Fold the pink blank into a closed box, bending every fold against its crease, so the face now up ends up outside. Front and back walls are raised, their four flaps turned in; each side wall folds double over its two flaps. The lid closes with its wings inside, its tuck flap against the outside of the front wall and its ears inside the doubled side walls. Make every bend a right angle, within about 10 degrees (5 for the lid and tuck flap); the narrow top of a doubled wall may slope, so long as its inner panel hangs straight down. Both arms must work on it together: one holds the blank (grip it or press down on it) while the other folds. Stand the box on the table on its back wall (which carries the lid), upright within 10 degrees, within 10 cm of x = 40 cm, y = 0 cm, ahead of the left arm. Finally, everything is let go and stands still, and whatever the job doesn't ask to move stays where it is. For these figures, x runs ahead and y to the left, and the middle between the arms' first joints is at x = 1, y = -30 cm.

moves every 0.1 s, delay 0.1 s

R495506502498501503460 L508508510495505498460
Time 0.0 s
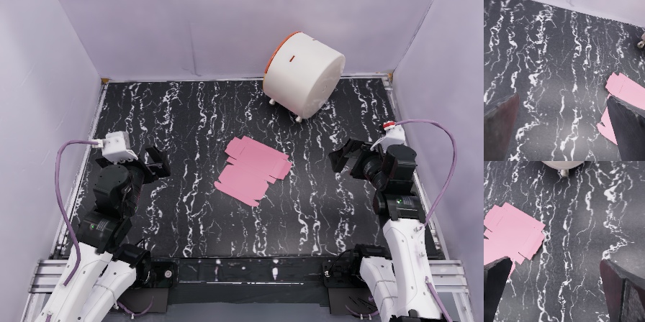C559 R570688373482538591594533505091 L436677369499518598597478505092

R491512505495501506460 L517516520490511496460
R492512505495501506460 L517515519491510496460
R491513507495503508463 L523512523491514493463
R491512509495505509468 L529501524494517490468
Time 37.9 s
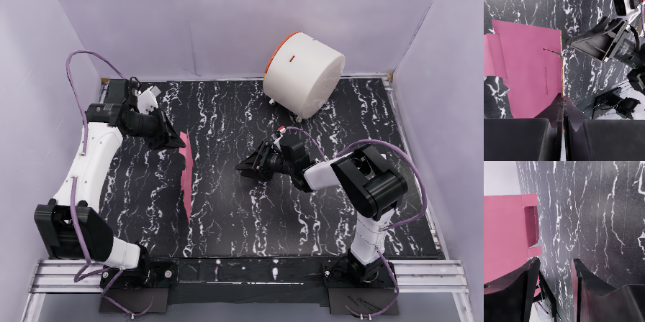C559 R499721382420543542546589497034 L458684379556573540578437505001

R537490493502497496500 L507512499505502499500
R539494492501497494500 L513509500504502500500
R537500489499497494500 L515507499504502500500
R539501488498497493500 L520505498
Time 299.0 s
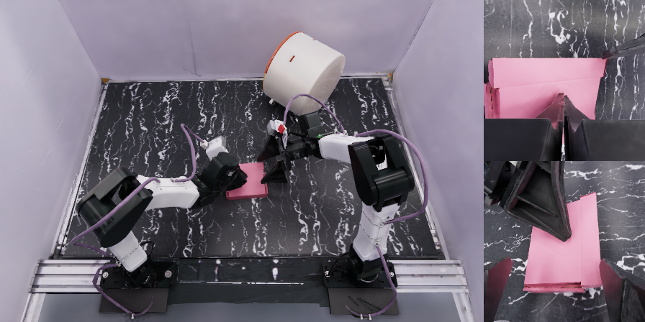C559 R510717379404524486491523597091 L500727379536559573583444504000

R492514496497502498500 L496510494
R492514496497502498500 L496509495
R494514496497502497500 L496507496
R495514496497502497500 L498503499
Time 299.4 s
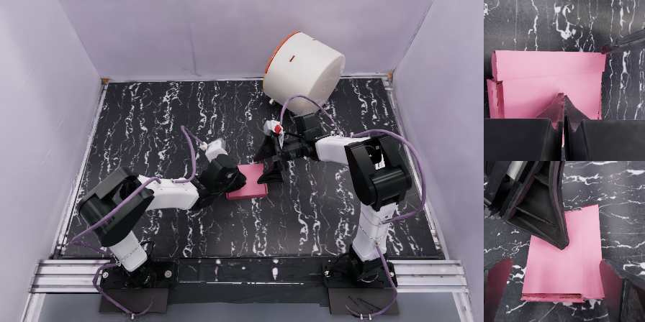C559 R507717379404523485491523597091 L498729378536560571584445504000

R496515497497503497500
R497515497497503497500
R499514497497503497500
R501513497497502497500
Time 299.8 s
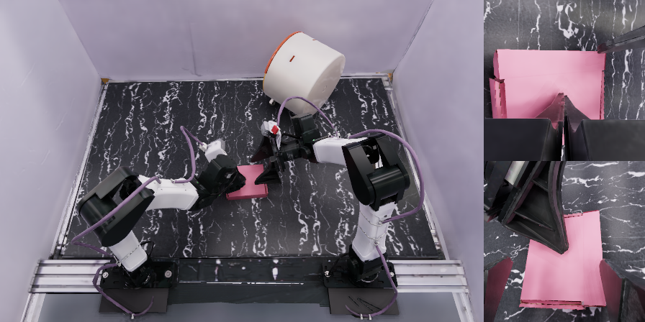C559 R505718379404523485491524597091 L498729378536560571583445504000

R502513497498502497500
R502513496497502497500
R502513496497502497500
R502511496498502497500
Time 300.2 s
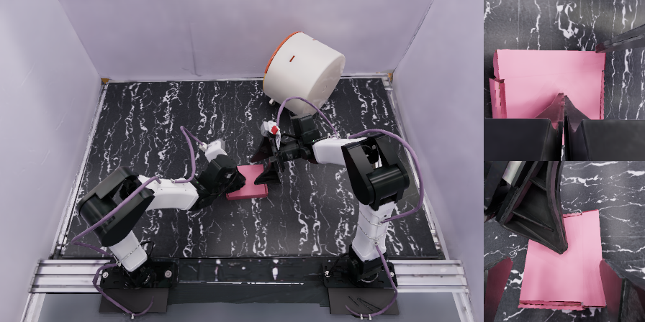C559 R505719379404523486491524597091 L498729378536560571583445504000

R501508498
R500503500
hold
hold
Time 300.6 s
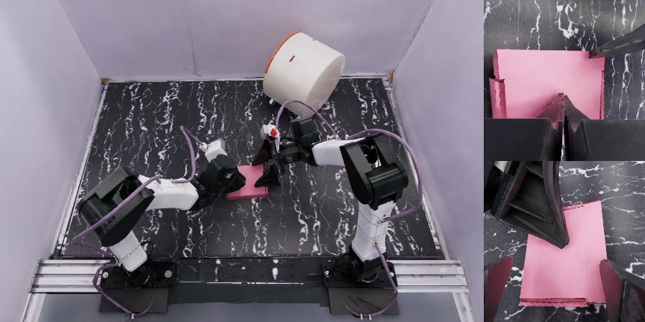C559 R506721378404525487494526596091 L498729378536560571583445504000

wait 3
R500503499 L500501500
R501506498500498500500 L500502500
R501508498 L500503500
R501509498 L500504500
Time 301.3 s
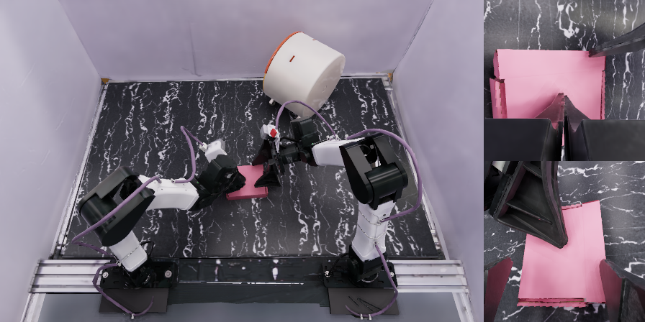C559 R506723378404526487494526596091 L498730378536560571584445504000

R500506498 L500503500
R500505498 L500502500
R500505498 L500502500
R500506498 L499502499
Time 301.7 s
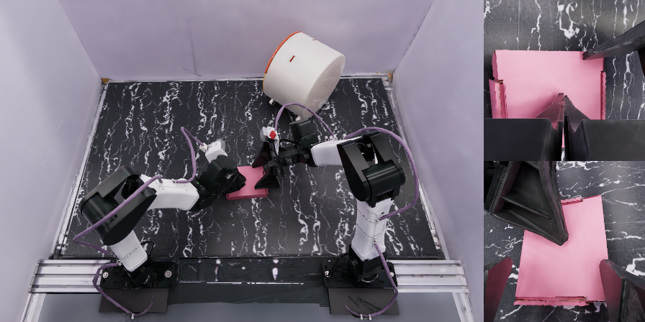C559 R506725378404526486494528596091 L499730378536560572583445504000

R500505498 L499502499
R500504498 L499502499
R499503498 L499502499
R499503498 L499502499
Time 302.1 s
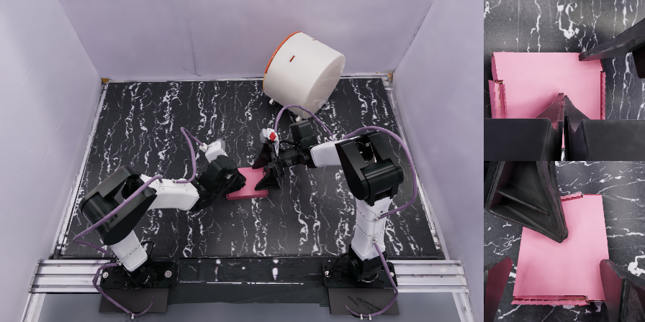C559 R506726377404526486494528596091 L499730378536560572583445504000

R500504498 L499502499
R500504498 L499502499
R500502498 L499502499
L499502499
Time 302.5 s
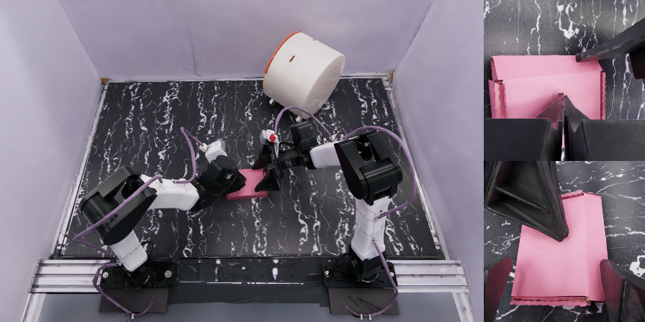C559 R506728377404526486493528596091 L499730378537559572583445504000

L499502499
L499502499
L499502499
L499502499
L499502499
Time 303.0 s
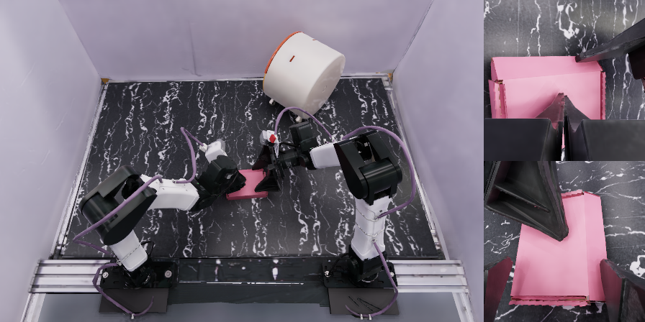C559 R506728377404526486493527596091 L499730378537559572583445504000

L499502499
L499502499
L499502499
hold
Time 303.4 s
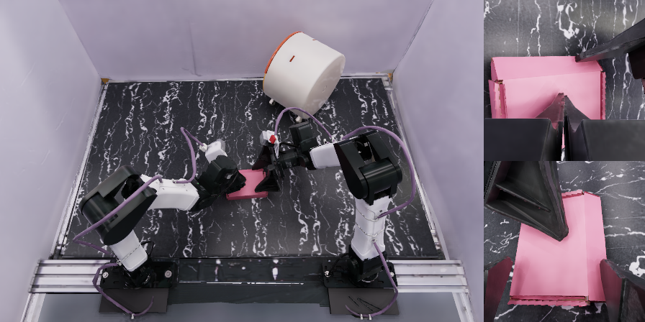C559 R506728377404526486493526596091 L499730378537559572583445504000

L499502499
hold
R500501499
R500502499
R500503498
R500504497
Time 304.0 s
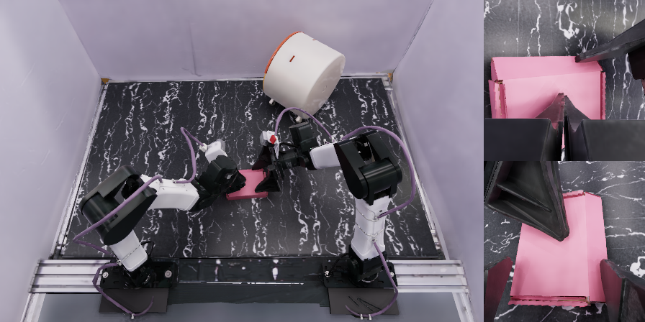C559 R506728377404526486492526596091 L499730378537559572583445504000

R500503496
R500503496
R500502496501500500500
R500501497
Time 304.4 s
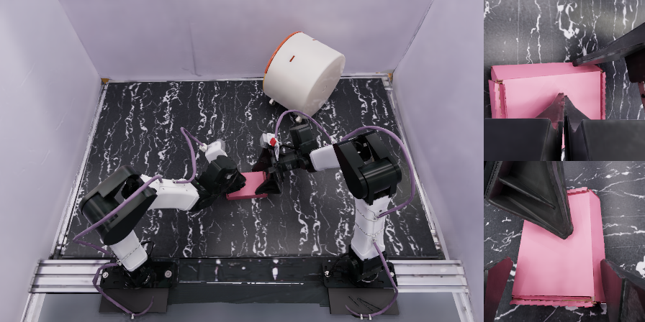C559 R506729375404525485492525596091 L499730378537559572583445504000

hold
hold
R500497502
R500497502
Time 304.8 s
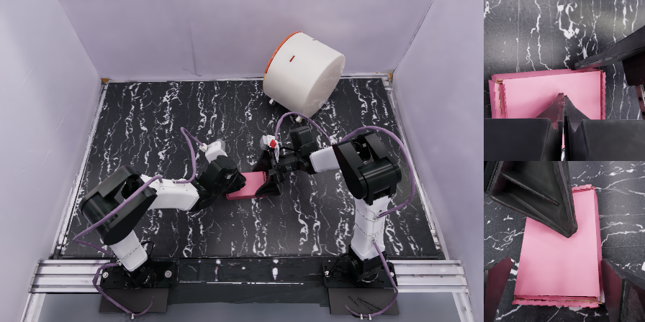C559 R506730374404525485492525596091 L499730378537559572583445504000

R500498501
R500498501
R500498501
R500498501
R500498501
R500498501
R500498501
R500498501
R500498501
R500500499507500501500
R501501498512500502500
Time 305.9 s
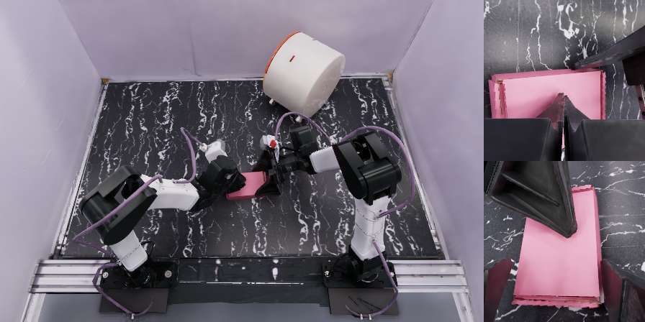C559 R506730374404525485491525597091 L499730378537559572583445504000

R501503496518500502500
R499502498521500502500
R499503497522500503500
R498502497521499503500
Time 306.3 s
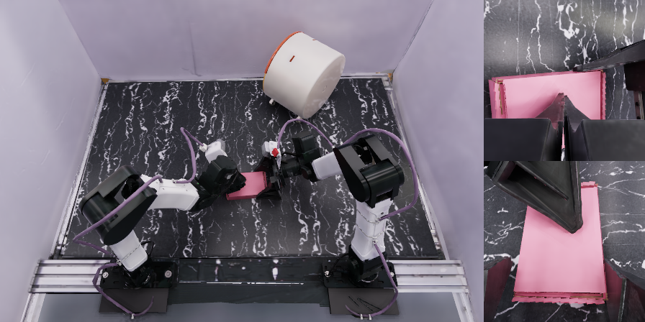C559 R507732373404526490493509599091 L499730378537559572583444504000

R498501498516499503500
R498499498512499502500
R498498499508498502500
R498497499505498501500
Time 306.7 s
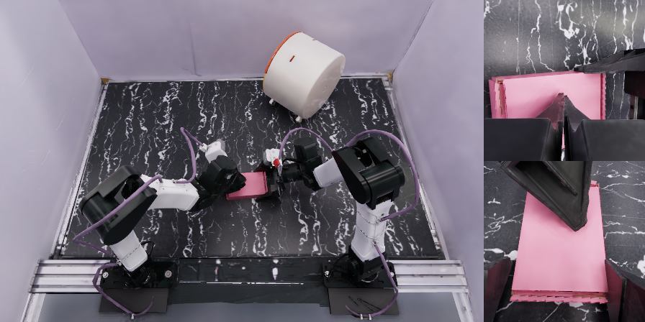C559 R507733372404526494493497600091 L499730378537559572583444504000

R498497500501498501500
R498497502499498501500
R497497504496498500500
R497497505494498500500
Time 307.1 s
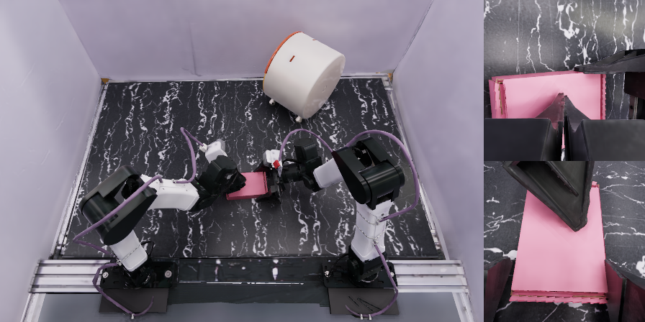C559 R507733372404526494493495600091 L499730378537559572583444504000

R497497505494498500500
R498499503495499501500
R499501501496499500500
R499501501497499500500
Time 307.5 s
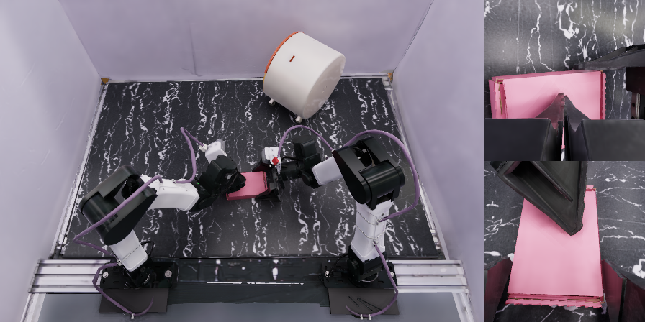C559 R506732373404526493492498600091 L499730378537559572583444504000

R499501501497499500500
R500501502
R499501502
R499501501
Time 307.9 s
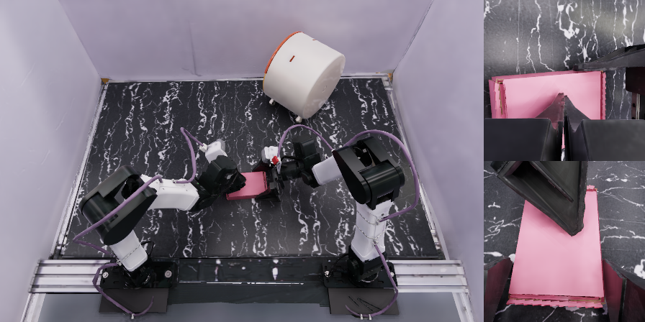C559 R506731373404526492491499600091 L499730378537559572583444504000

R500503500
R501504499
R501504499
R500502500
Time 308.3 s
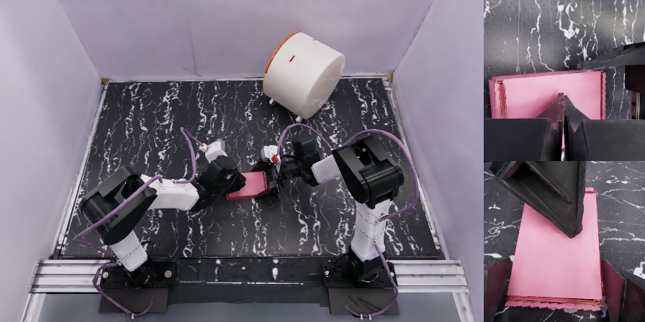C559 R506731373404526491491500600091 L499730378537559572583444504000

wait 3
R500500500504500501500
R500500500508501501500
R500499500511501502500
R501501499513502501500
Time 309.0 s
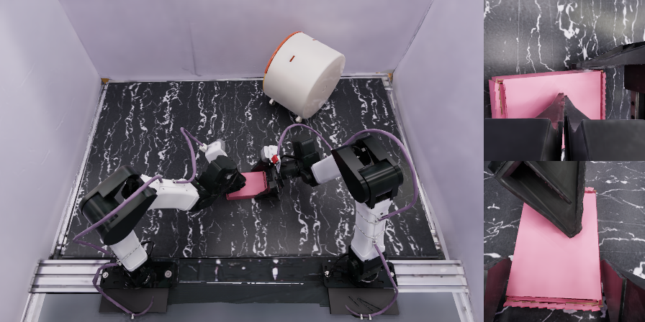C559 R506731373404525492491498600091 L499730378537559572583444504000

R502501501511502501500
R502500502509502500500
R501498503508502500500
R501500502506502499500
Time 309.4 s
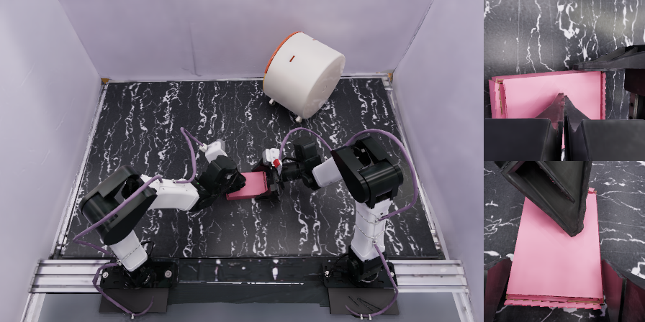C559 R506732373403524493491493599091 L499730378537559572583444504000

R501500501505502499500
R502500501505502499500
R501500500504502499500
R500498501504501500500
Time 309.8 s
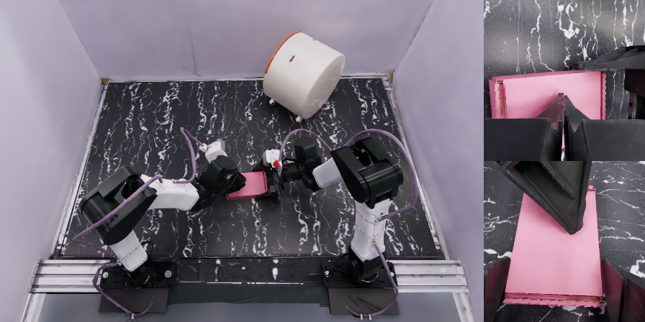C559 R506733373403526495492491599091 L499730378537559572583444504000

R499496502503500500500
R499494502
R500495501
R500496501
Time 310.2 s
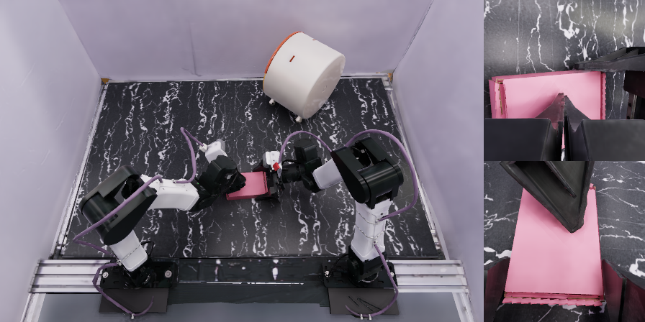C559 R506732374403526496493488599091 L499730378537559572583444504000

hold
hold
hold
hold
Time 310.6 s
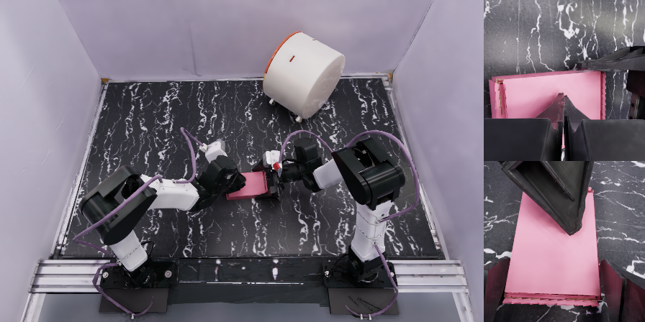C559 R506732374403526496492488599091 L499730378537559572583444504000

hold
R499499501500500501495
R499499501500500501495
R499498501501500501493
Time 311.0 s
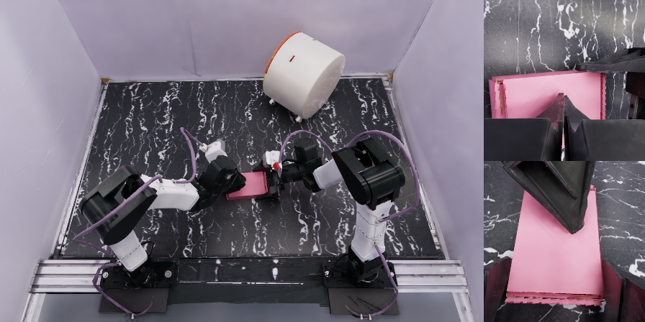C559 R506732373404526496492489599087 L499730378537559572583444504000

R499498502501500501493
R499499501501500501493
R499499501501500501494
R499499501501500501495
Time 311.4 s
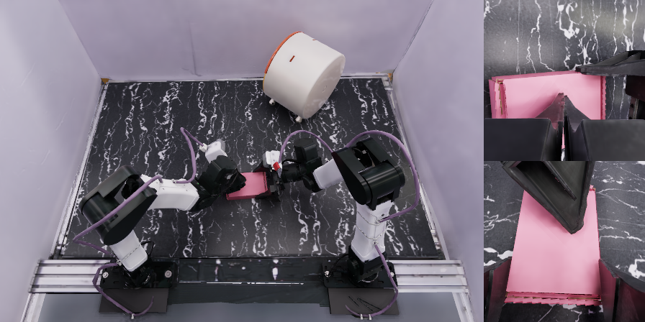C559 R506732373404526496493489599083 L499730378537559572583445504000

R499499501501500501495
R499499501501500501506
hold
hold
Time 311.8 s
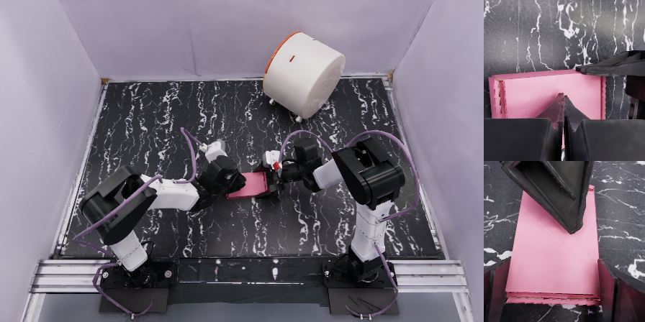C559 R506732373404526496493489599081 L499730378537559572583445504000

hold
R499498501497500500514
R499498502494500500510
R500498502488500499508
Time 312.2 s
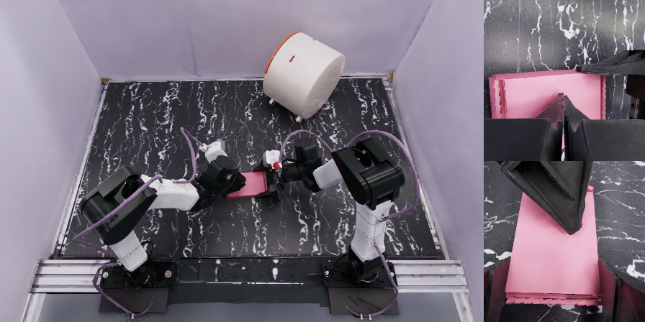C559 R506731374403525496493488599090 L499730378536559572583445504000

R501500501481500498500
R501503499478500496500
R503506499477500495500
R505509498481501495500 L502500499
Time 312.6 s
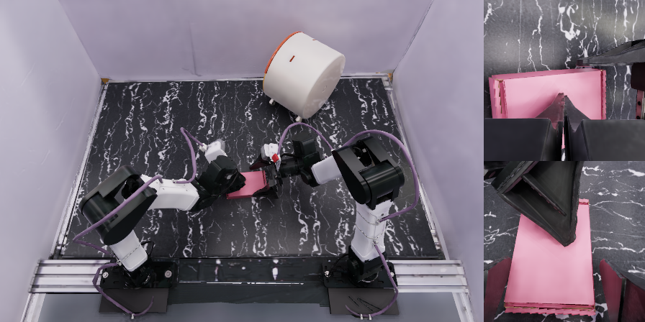C559 R504728375403523492491496600091 L498730378536559572583445504000

R507511497485502495500 L502500499
R509514491486501495500 L502500499
R508515490487501495500
R508514491488501495500
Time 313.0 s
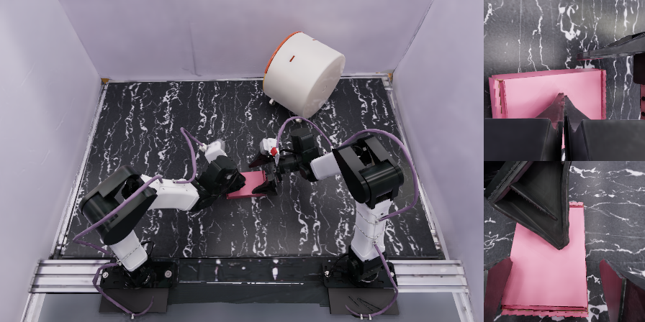C559 R504727376403523491491502600091 L498730378536559572583445504000

R508514492489501496500
R507513493490501496500
R505510494492500497500
R503506495494500497500
